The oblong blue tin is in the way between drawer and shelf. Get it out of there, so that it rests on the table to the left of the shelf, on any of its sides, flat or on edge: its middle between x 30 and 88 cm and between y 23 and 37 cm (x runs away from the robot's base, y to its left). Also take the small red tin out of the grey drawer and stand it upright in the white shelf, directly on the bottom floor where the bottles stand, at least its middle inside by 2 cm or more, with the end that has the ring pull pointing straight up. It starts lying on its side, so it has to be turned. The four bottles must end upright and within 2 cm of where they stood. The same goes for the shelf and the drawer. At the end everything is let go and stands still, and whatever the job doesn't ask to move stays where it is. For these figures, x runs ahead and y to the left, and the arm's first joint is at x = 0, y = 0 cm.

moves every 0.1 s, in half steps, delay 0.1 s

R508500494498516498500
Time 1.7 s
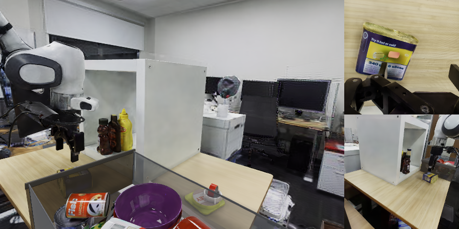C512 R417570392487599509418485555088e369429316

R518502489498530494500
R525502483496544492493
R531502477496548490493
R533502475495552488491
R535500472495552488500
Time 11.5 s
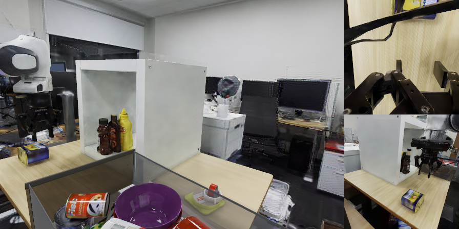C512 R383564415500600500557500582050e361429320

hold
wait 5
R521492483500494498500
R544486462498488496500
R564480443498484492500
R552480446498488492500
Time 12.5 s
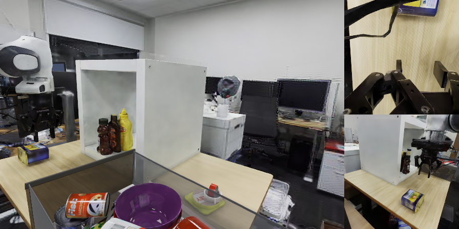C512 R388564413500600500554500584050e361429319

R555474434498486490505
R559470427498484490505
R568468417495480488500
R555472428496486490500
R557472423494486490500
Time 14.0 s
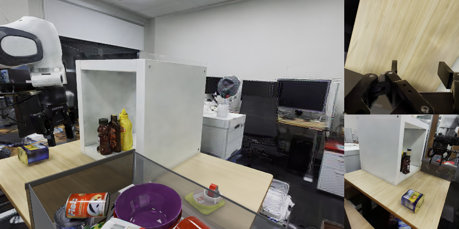C512 R419555386511599501527496596061e354428302

R551486428494486490500
R553488428494484490505
R557490427495482488505
R567490421495480488500
R551492436498484490500
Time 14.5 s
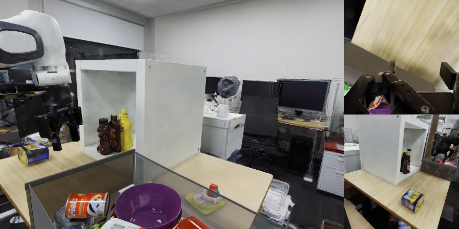C512 R430554375514599500517498599067e353428299

R553492434498484490500
R557492431497482488500
R567492423495480488500
R549494436496484490500
R551498438496484490506
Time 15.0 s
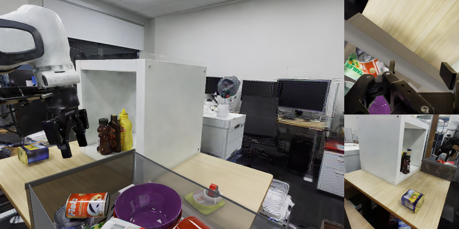C512 R441554365518598501507498600067e353428297

R555502438497482488506
R563506429497482488500
R569520425496482490500
R565530429496484492500
R559534439494486492500
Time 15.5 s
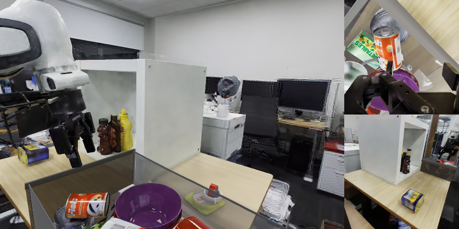C512 R452555354523597503497497600073e355428297

R544530456494488494500
R533532469496490496500
R527532477496492496500
R523530479496494496500
R521528481496496496500
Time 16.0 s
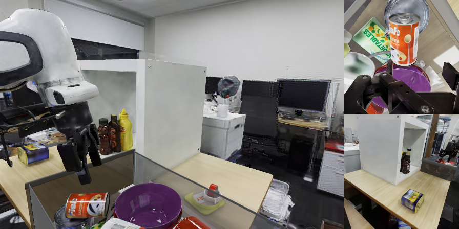C512 R458561349525597504492498600073e361428301

R519524481496496498500
R517520483
R517518483
R519516485
R519516485
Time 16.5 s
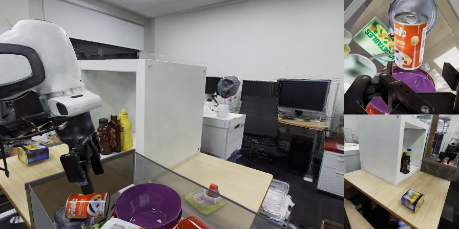C512 R459565347525597504491499600073e366428304

R517510487
R515506487
R512502489
R512498491
R510498492
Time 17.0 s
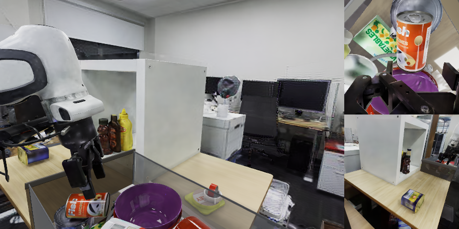C512 R460567347524597503491499600073e368428305

R510498492
R508498492
R504500496
hold
hold
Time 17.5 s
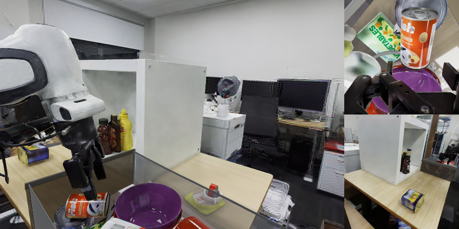C512 R462567345525597503490500599073e368428305

hold
hold
hold
hold
hold
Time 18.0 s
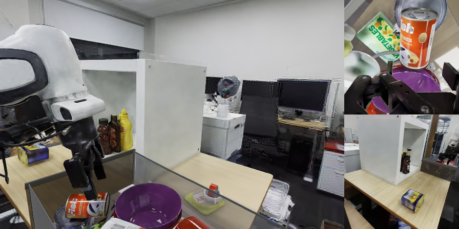C512 R461567346525597502489500599073e370428306

R498526500500498498500
R498552502500494498500
R494570500
R492580500
R492568500
R494554500
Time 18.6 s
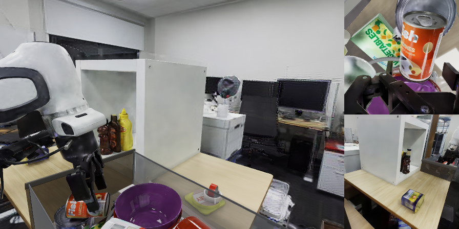C512 R461576346526596503486501599073e376430310

R498534502
R502520502
R504508502502504500460
R504502500502504500460
R502498500500504500460
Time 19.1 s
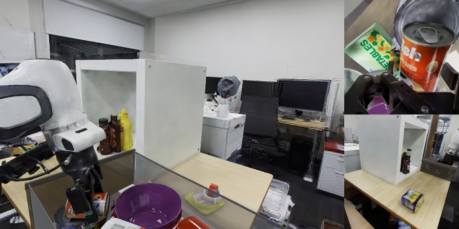C512 R461581346526597503486501599060e382431314

R502498500500504500460
R500498500500504500460
R500498500500502500460
R500498500500502500460
hold
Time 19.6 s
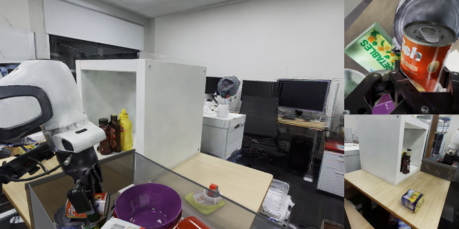C512 R461581346526597503487500599054e383431314

hold
hold
hold
R500474500
R500450500
R498408500
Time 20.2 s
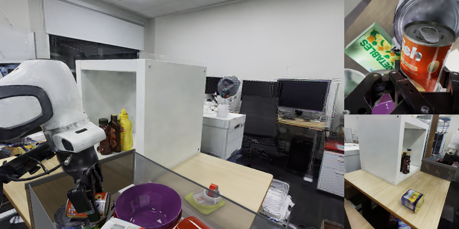C512 R462580346526597503488500599054e380431312

R496374500
R488356503490484496490
R482354503480472493490
R476370503472462491490
R476388499466458489490
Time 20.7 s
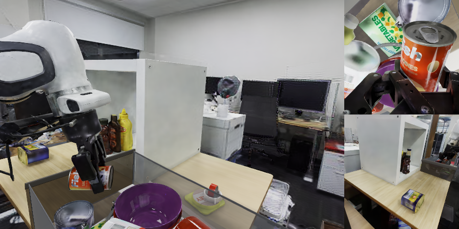C512 R463557347530595496477512597054e363428304

R478404499464458490490
R482414501464458490490
R482420505462456490490
R482422509462456492490
R484444505472468495490
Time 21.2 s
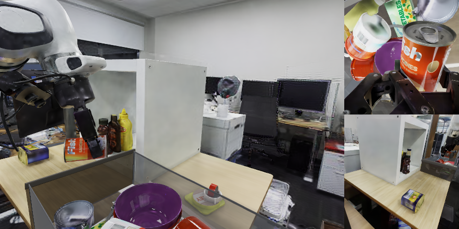C512 R460543349539590483457535583054e351429299

R488464503484480499490
R490482496490488500490
R492490494494492502490
R492494496494492502490
R492492498496494502490
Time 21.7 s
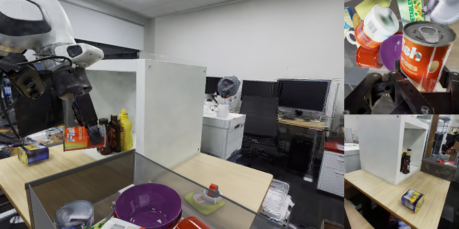C512 R460540349541589481453539579054e348429298

R492492500498494502490
R494494500
R494496500
R494500500
R494504500
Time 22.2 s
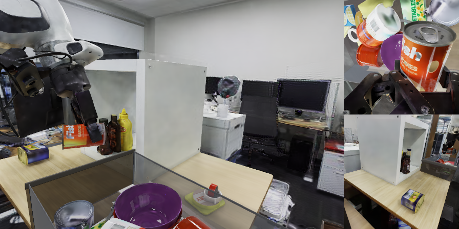C512 R460539349542589480451540577054e347429297

R496506502
R496506500
R498504500
hold
hold
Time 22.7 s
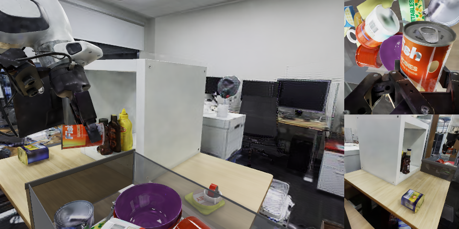C512 R459539349541589481451539578054e347429297

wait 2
R489500517490488496490
R477500531478476493490
R468500543467466487490
R464502548461462486490
R464504550461462484490
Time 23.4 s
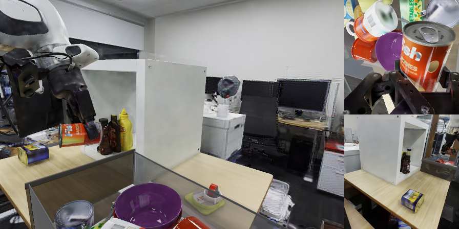C512 R454540354546586477441549564054e346429298

R468504549461462484490
R472508549461462484490
R474514551461462484490
R478518555461462486490
R478522557461462486490
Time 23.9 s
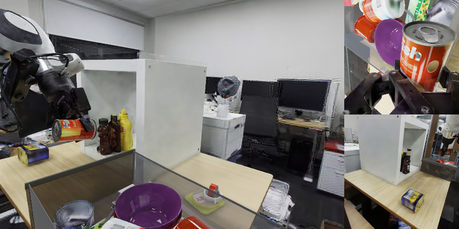C512 R447541363560575472432566532054e346429301

R483524561461462486490
R485522565461462484490
R489524569463460484490
R491526570463460486490
R493530570465460485490
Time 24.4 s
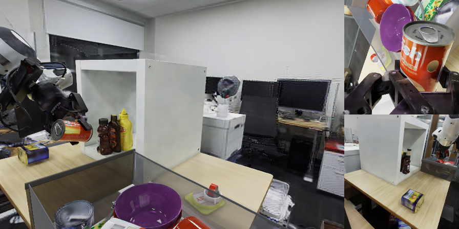C512 R442544372573562472434575496054e350429308

R495532572465460485490
R497534572463460486490
R499536574463460488490
R501540574463460488490
R503542574463458488490
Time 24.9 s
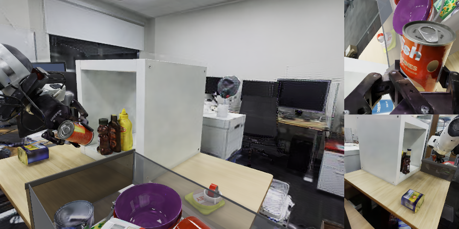C512 R440549381584550479446575462054e358429317

R505544572464458490490
R507546572464458490490
R509546570464458490490
R511546570464458490490
R513546568464458490490
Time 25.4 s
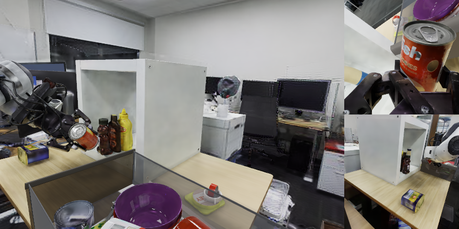C512 R442556391592539493468564430054e369432328

R517548567464458490490
R521548565464456490490
R525548563464458490490
R529548559464458490490
R532548557464458492490
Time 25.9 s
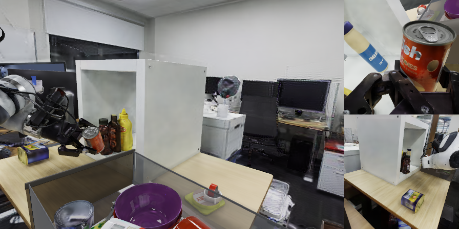C512 R445561399594532508491548413054e377435334

R534548555466458491490
R538548554466458491490
R542548552466458491490
R544548550464458492490
R548548548464458494490
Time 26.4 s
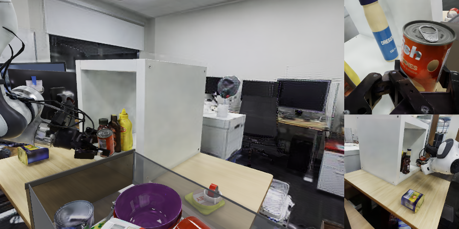C512 R453565406593527525519525405054e384439338

R548548548464458496490
R552546546462458498490
R554544546462458498490
R556542544474470501490
R554540540486482505490
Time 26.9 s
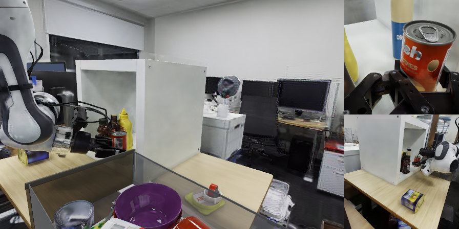C512 R463569413587529540542500409054e390442339

R542540536494490506490
R531544533496494508490
R523546529498494508490
R521546525498494510490
R517542519500496510490
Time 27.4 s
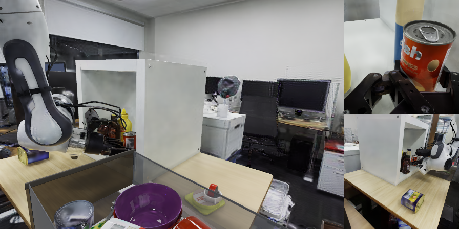C512 R470571417586529542544497410054e395445341

R513542515500496510490
R507544514500496508490
R503544512500496508490
R500544510500496508490
R500542508500496508490
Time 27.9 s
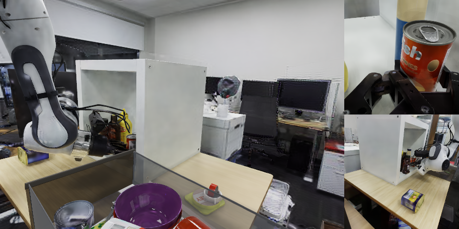C512 R472574418586530541544497410054e397447342

R500536508500496506490
R500532508500496506490e509514514
R498528508502494506490
R496524510502494506490
R495524512502494506490
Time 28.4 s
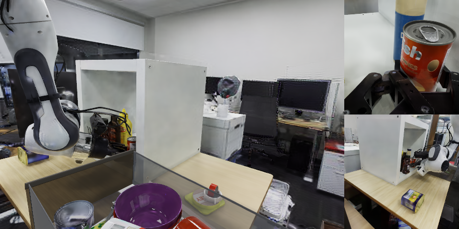C512 R473575418586530541544496410054e398449343

R495524512502496508490
R494524510504496508490
R496518506502498506490
R498512502
R496512500
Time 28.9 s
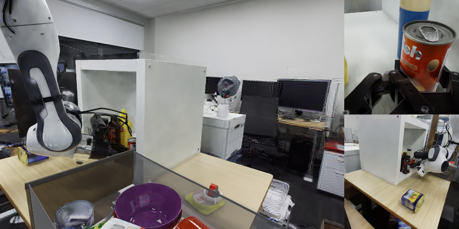C512 R472577419585531543546498411054e398449344

R496510498
R496510498
R496510498500500502514
R496510498500500502514
R496510498500500502514
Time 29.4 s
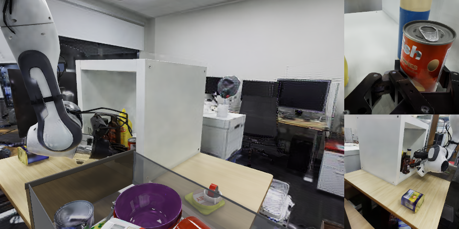C512 R472577419584532543546499411059e399449344

R498506498500500502508
hold
R504490500
R504490500
R502492498
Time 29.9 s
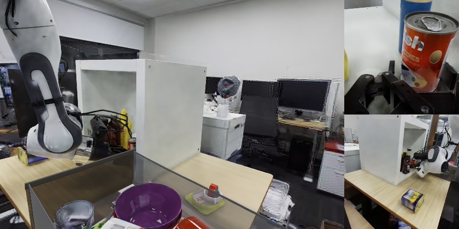C512 R472579420584533543546499411068e399450345

R500492498
R500494498
R500494498
R481484489
R463476480
R438452459
R417430442
R413396434
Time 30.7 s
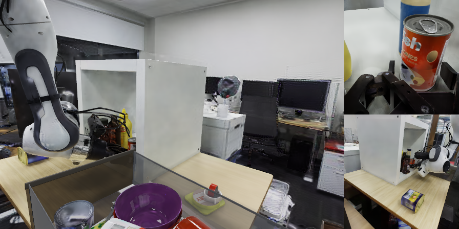C512 R467576417583533544547499412068e394446341

R417370432
R440392447
R460424460
R477460471
R485488479
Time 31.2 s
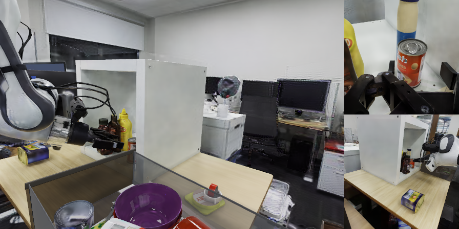C512 R458560410583532545547501412068e381435331

R491500488
R498502498
hold
R504498504
R504498504
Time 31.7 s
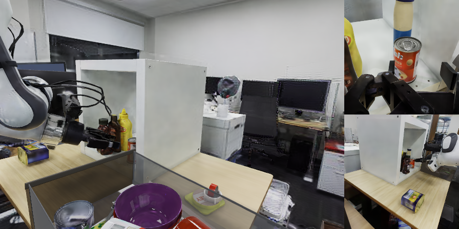C512 R456560408584533543546499411068e379434330

R506498504
R506498504
R504500504
R504500504
R502502504
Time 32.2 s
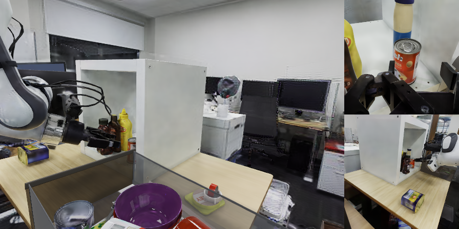C512 R457559408584532543546499411068e379434330

R502502502
R502504502
R502504500
R502504500
R502506500
R500506500
R500504500
hold
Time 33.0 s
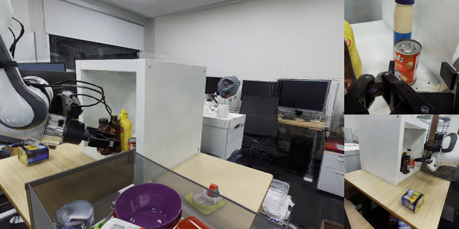C512 R457560409584532543546499411068e379434330

hold
hold
hold
hold
hold
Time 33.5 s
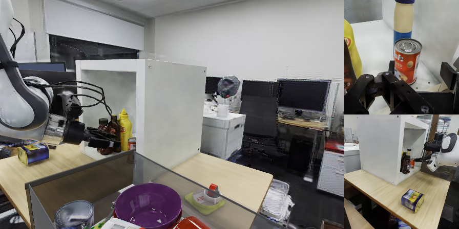C512 R457560409584532543546499411068e379434330

hold
hold
hold
hold
hold
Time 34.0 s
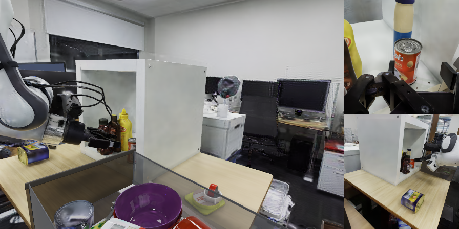C512 R457560409584532543546499411068e379434330

hold
hold
hold
hold
hold
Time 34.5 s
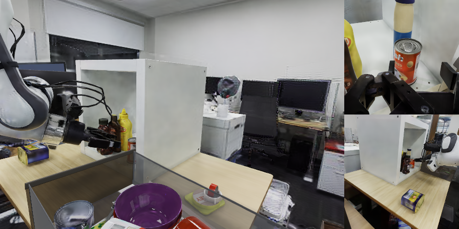C512 R457560409584532543546499411068e379434330

done
